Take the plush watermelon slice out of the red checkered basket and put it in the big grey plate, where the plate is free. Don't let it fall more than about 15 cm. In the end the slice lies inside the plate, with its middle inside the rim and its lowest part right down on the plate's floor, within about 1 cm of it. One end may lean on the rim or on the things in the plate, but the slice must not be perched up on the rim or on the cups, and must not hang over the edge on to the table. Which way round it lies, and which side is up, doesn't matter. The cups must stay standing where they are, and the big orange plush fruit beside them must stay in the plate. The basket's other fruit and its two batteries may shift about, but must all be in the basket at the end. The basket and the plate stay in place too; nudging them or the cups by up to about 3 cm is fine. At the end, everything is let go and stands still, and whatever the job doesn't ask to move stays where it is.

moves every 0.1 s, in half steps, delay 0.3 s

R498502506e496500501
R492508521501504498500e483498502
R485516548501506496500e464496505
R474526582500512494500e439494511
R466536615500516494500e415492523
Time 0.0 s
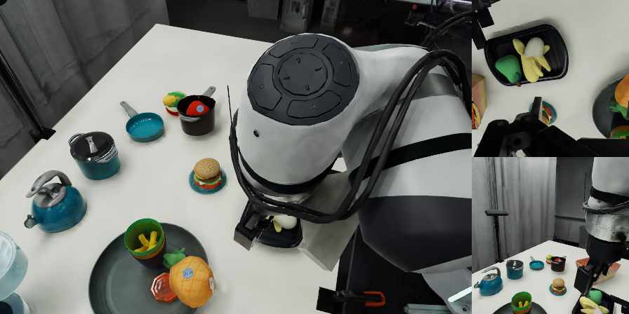C548 R515614324504595531443527423088e625508307

R459546642498518491500e395492539
R459556663494518490500e381494560
R465564681490520489500e377500583
R475572696488522491500e380506609
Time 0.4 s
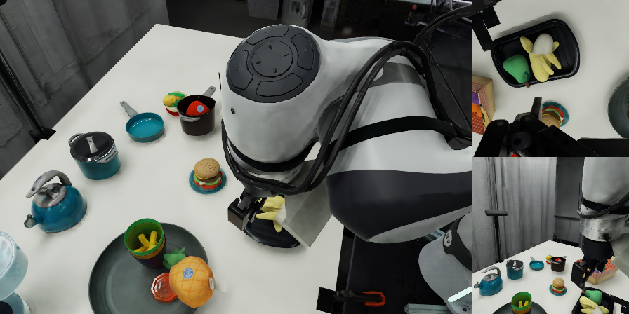C548 R513618338509595530437529428088e618507309

R487578707483524493500e393514633
R502582713480526497500e414522655
R519584720479526503500e437530668
R535584722480528507500e466538675
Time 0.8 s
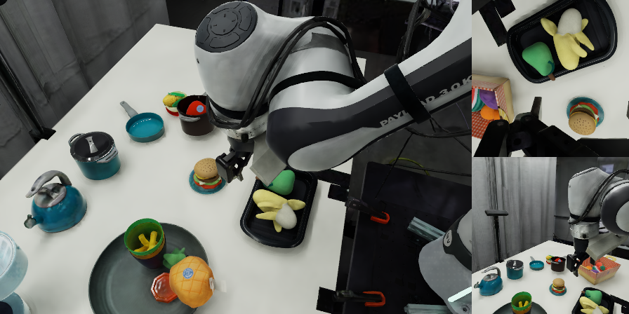C548 R512628367516596525429529436088e604507321

R552580720480530511500e500546682
R566576722481530518500e532552686
R575570712480530522500e557558678
R575562687483528525500e574560658
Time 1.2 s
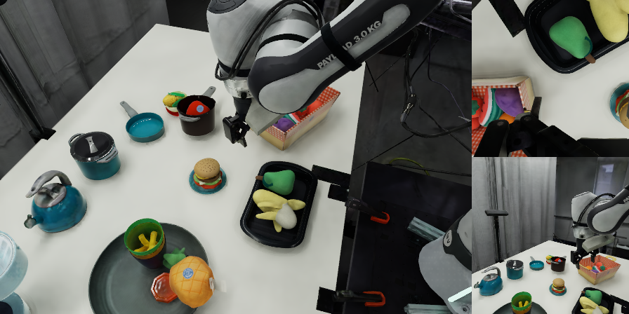C548 R519640398519597514419523446088e597511342

R570552659487526526500e583560631
R562540632491522525500e584554605
R554528609494518521500e578548580
R542518583495514517500e565538558
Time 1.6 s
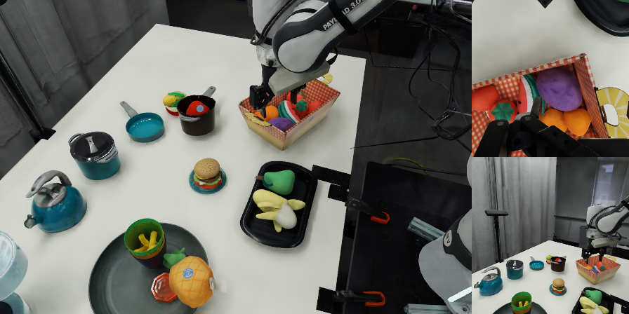C548 R535650430511599503409511460088e605518363

R525508556497508512500e548528537
R506502531500502508500e527516522
R496496515
R492494506
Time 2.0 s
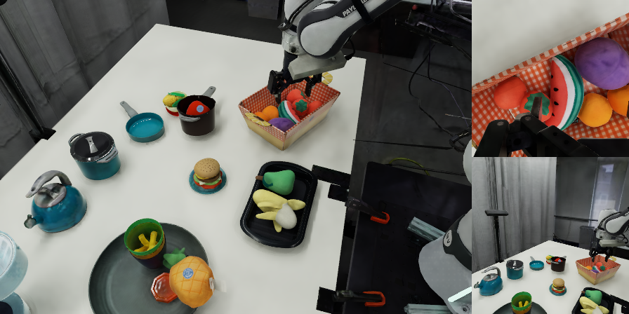C548 R544655444502600499405502470088e614523373

R495492505
R498494508
R502494509
R504496507
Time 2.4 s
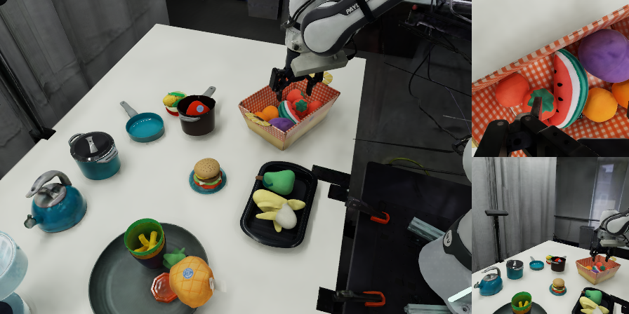C548 R544655445500600499405500470088e616525375

R503498505
hold
hold
hold
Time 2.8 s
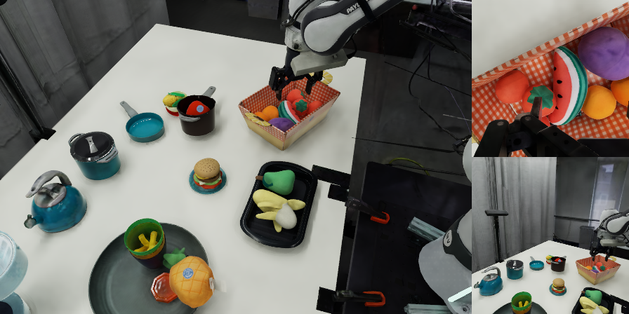C548 R544654446500600500405500470088e617525375

hold
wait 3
R500530506500508500480
R501558511500516500480
R503558511500516500482
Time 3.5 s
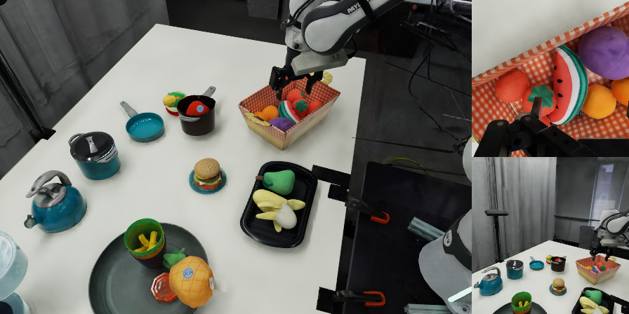C548 R544654446500600500405500469088e617525376

R499576510498514499493
R496586509501510498500
R493572511501508498500
R492570506501508498500
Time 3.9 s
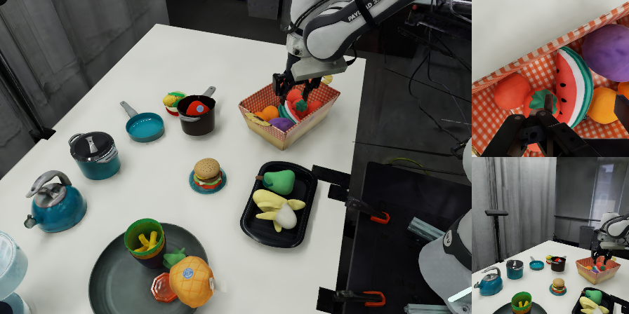C548 R545661446499600499404499473068e617529379

R494566509501508498500
R496564509503506497500
R497564510503506497500
R498548508501506496500
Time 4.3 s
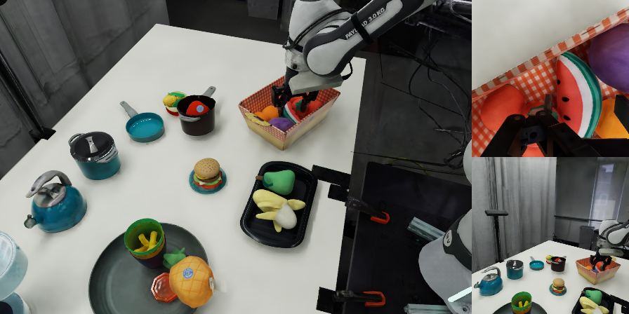C548 R544671446498600499404498474068e617534384

R498530508501506496500
R498514508501506496500
R500506508503506495500
R500504506503506495500
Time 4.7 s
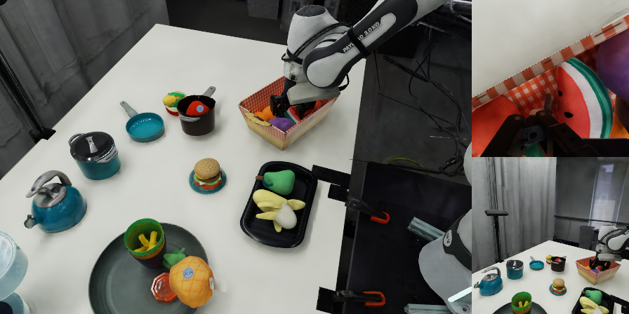C548 R544679447498600498403498474068e615538388

R501504504503506495500
R501504504503504497460
R503504503503502497460
R503500503502502499460
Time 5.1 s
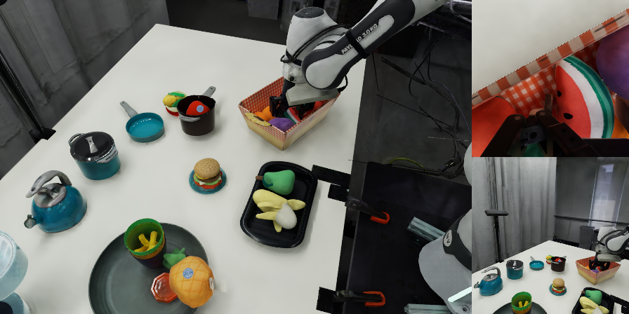C548 R544680447499600499403498475068e615539389

R504498501501500498460
R502498499500500500460
R502498499500500500460
R502494499500500500460
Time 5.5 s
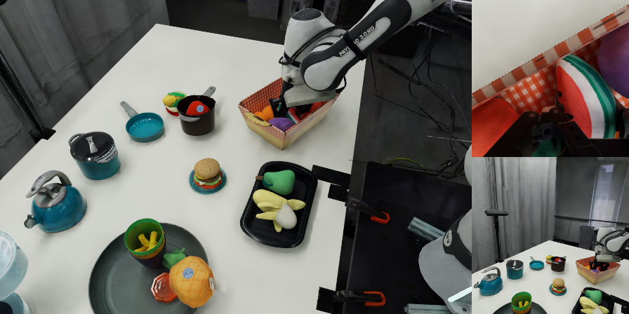C548 R544680448500600499403500476048e613540389

R502492499
R501486498
R501480498
R501472498
R501466496
R502456492
